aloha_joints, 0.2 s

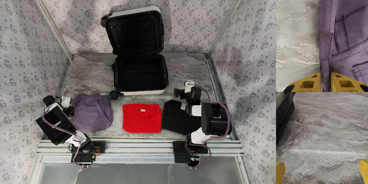R joints -4 89 21 40 -9 -4, 376 -306 71, 88 9 -46, 9 -100 -2, 93. L joints 42 83 37 -26 14 37, 223 461 20, 37 2 -93, 7 -100 0, 9. Camera -168 -11 963, 50 2 -86, 1 -100 -2
[0.733, 1.446, 0.638, -0.459, 0.250, 0.651, 0.10, -0.071, 1.550, 0.373, 0.695, -0.166, -0.063, 1.00]

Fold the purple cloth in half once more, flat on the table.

[0.700, 1.365, 0.701, -0.595, 0.228, 0.620, 0.00, -0.071, 1.550, 0.373, 0.695, -0.166, -0.063, 1.00]
